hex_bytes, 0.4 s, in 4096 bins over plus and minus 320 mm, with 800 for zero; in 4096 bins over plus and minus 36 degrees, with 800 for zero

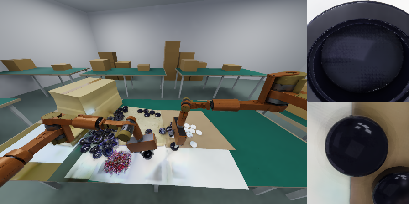R 151 556 364, -8 100 -1, 0 1 100, 79. L -36 557 277, 23 97 -1, 97 -23 1, 62. Base. Camera 635, 0 54 84, 100 0 0

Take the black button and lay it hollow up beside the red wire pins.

7F28068328027267EC0FC7E17DF8308ED8027F355C800800803
